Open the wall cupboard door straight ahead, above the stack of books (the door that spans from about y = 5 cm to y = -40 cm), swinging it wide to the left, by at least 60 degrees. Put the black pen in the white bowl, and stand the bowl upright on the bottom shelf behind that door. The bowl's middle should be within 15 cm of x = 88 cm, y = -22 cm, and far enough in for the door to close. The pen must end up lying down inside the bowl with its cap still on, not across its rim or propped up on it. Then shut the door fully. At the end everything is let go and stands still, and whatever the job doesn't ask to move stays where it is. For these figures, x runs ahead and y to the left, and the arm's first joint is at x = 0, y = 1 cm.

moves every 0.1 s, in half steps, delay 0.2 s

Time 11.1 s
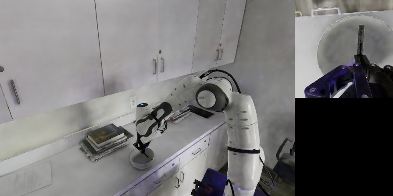C523 R489701469500600500419500441009e567569410

R496566502
R496556502
R496534504
R496518504
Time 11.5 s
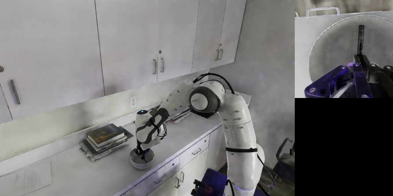C523 R489713469501600499419500441009e562574414

R496506506502500500515
R496502506502502500515
R496500504502500500515
R498502504502500500506
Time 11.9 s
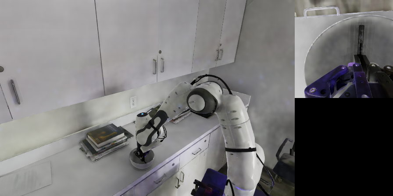C523 R489716469500600499419500441013e561575415

hold
R500504502
hold
hold
hold
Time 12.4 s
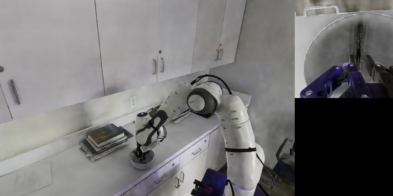C523 R488716469500600499419500441024e561575415

hold
hold
hold
hold
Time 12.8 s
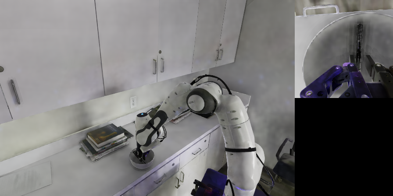C523 R488716469500600499419500441024e560576415

hold
hold
R502478500
R502458500
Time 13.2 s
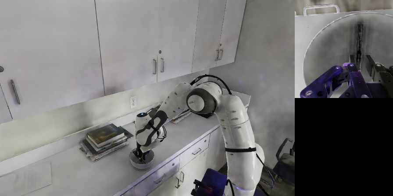C523 R488716469500600500419500441024e560575415

R504414502
R510376499502502500500
R523336512506502504520
R536312522511504507520
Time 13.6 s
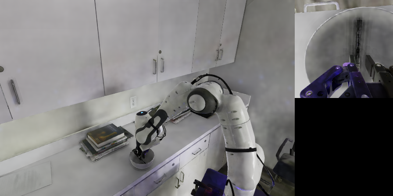C523 R487712471499600501419500441024e562574414

R553306539517504511518
R567312546521504515508
R575322549523504514500
R580330551525502516500
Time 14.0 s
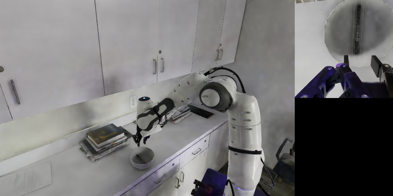C523 R487686478494599509418500443044e572566406

R578334551525500516500
R576336553525498516500
R572336553527498516500
R568338558527498516500
